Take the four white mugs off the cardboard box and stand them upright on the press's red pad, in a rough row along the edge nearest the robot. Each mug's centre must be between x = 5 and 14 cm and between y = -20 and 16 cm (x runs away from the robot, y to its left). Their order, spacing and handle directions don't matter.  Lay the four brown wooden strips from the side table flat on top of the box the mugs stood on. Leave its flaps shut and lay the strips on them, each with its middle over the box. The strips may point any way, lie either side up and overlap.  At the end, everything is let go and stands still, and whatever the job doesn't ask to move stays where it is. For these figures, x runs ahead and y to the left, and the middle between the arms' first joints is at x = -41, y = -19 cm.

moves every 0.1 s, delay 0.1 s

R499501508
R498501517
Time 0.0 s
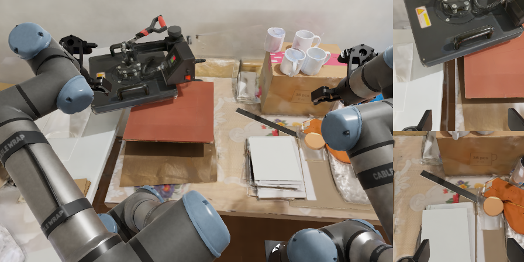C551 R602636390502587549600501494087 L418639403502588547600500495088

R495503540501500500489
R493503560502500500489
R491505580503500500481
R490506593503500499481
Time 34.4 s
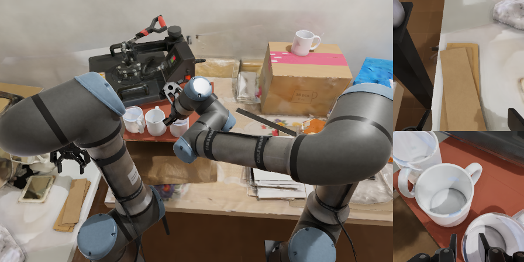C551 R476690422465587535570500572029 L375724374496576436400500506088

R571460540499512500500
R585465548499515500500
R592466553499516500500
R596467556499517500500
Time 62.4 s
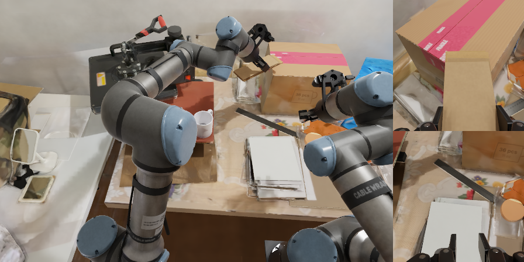C551 R593656391495587550599500510029 L575661473553574542558505419064

L586514550501481499490
L578521548501486499490
L566528544501491499490
L556532540500495500490
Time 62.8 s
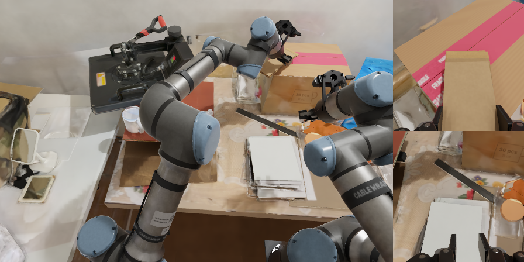C551 R593656391495587550599500510029 L596664485547573550569505428064

L540531529
L526528519
L514521510
L507514505
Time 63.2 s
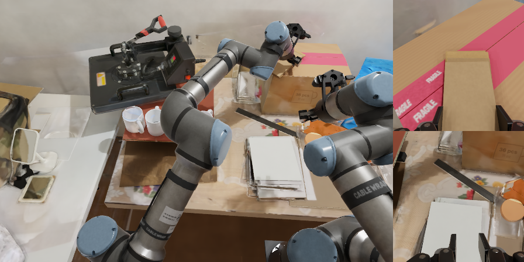C551 R593656391495587550599500510029 L606671491545573551571505430064

L503508502
L501504501
L500504501
L500504501
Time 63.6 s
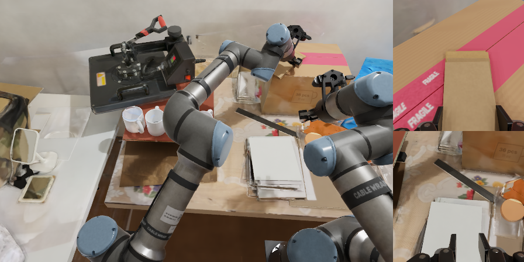C551 R593656391495587550599500510029 L606672492546573551571505430064

L500504501
L500504501
L500504500500500500516
L500504500500500500516
L499497499500500500516
L498490498500500500516
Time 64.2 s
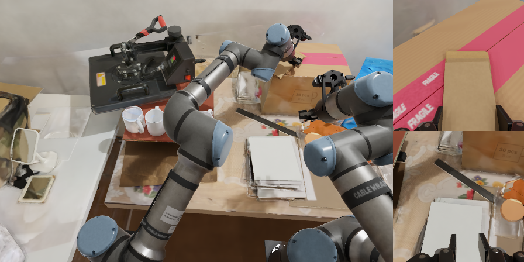C551 R593656391495587550599500510029 L606672492546573551571505430065

L491472491500500500515
L484453484
L471441471
L460440459
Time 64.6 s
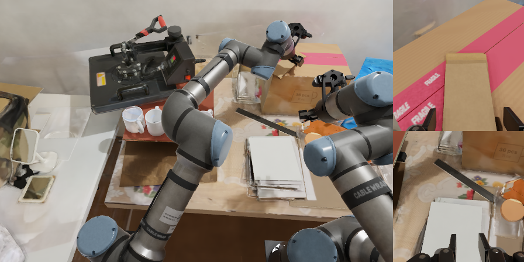C551 R593656391495587550599500510029 L604665489546573551571505430080

L456445455
L455450454
L463461461
L470470470
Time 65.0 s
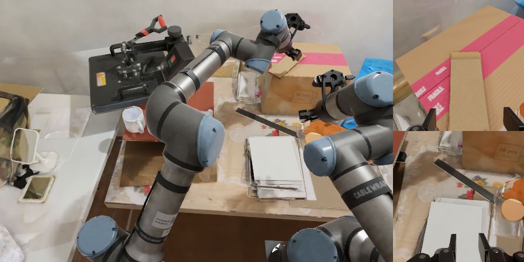C551 R593656391495587550599500510029 L594653479546573551571505430080

L480480480
L488488488
L493493494
L496495497
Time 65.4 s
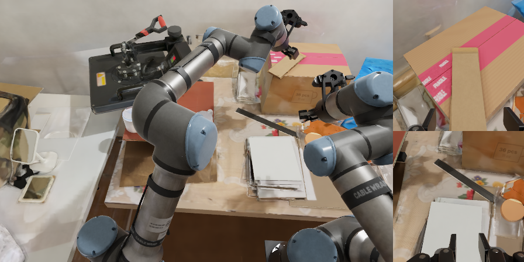C551 R593656391495587550599500510029 L590649474546573551571505430080

L497497499
L498497500
L498498500
hold
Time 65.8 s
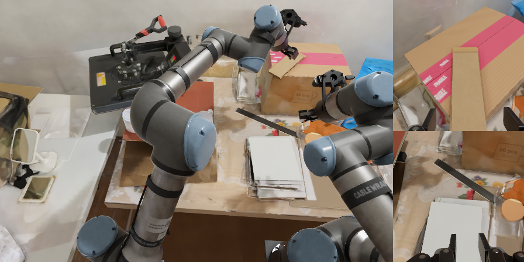C551 R593656391495587550599500510029 L589648474546573551571505430080

hold
hold
hold
hold
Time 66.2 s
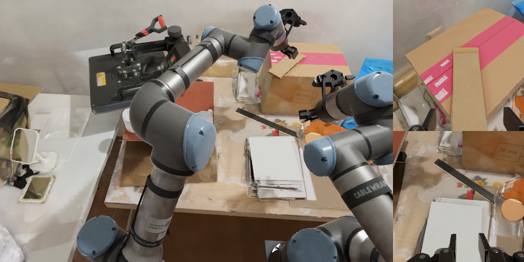C551 R593656391495587550599500510029 L589648474546573551571505430080

hold
hold
hold
hold
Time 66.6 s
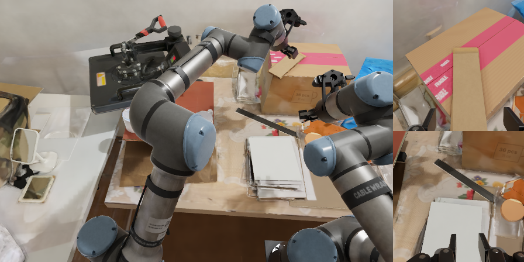C551 R593656391495587550599500510029 L589648474546573551571505430080

hold
hold
hold
hold
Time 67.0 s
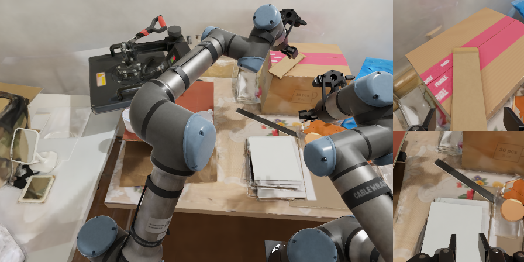C551 R593656391495587550599500510029 L589648474546573551571505430080

hold
hold
hold
hold
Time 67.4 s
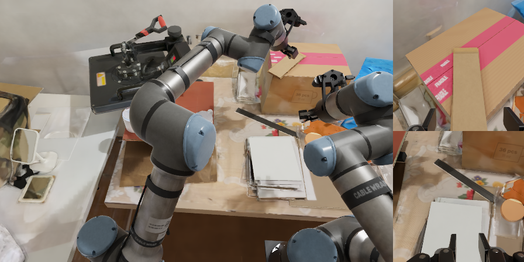C551 R593656391495587550599500510029 L589648474546573551571505430080

done
